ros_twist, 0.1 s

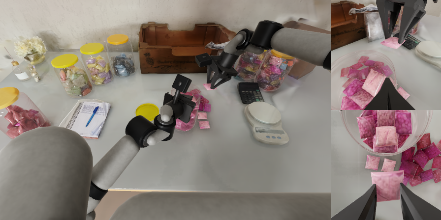R 572 -113 203, -4 31 -95, 96 26 4, 29. L 492 -26 200, 76 -61 -23, -63 -78 -1, 0. Base. Camera 65 60 586, 69 0 -72, 1 -100 0

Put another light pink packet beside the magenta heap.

right_twist: {linear: {x: 0.030, y: -0.102, z: -0.111}, angular: {x: 0.05, y: 0.09, z: -0.38}}
right_gripper: {position: 0.026}
left_twist: {linear: {x: 0.000, y: 0.000, z: 0.000}, angular: {x: 0.00, y: 0.00, z: 0.00}}
left_gripper: {position: 0.000}
cmd_vel: {linear: {x: 0.000, y: 0.000}, angular: {z: 0.00}}
